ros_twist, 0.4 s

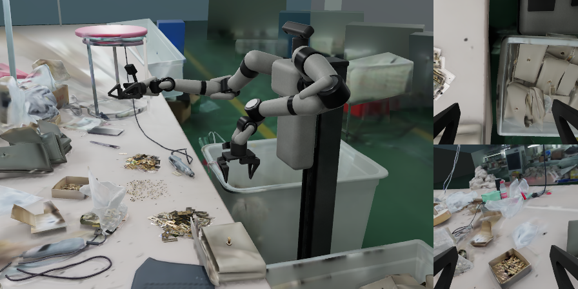R 625 -347 332, 87 49 2, 49 -85 -18, 90. L 305 181 129, 0 -1 -100, -100 0 0, 89. Camera 914 1637 828, -32 -88 -34, -94 34 0

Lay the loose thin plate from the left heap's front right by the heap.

right_twist: {linear: {x: 0.019, y: 0.271, z: -0.292}, angular: {x: 0.17, y: 1.23, z: 0.19}}
right_gripper: {position: 0.089}
left_twist: {linear: {x: 0.000, y: 0.000, z: 0.000}, angular: {x: 0.00, y: 0.00, z: 0.00}}
left_gripper: {position: 0.089}
